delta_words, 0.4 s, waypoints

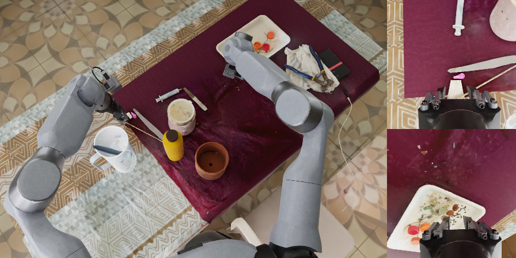R 168 1103 772, 6 82 57, -95 -12 27, 29. L -263 1133 501, 22 96 15, 59 -1 -81, 47. Camera 1158, 0 93 37, 100 0 0

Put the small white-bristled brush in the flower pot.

R right 0 close 1 L right 1 down 15 away 2 tipaway 0 open 1
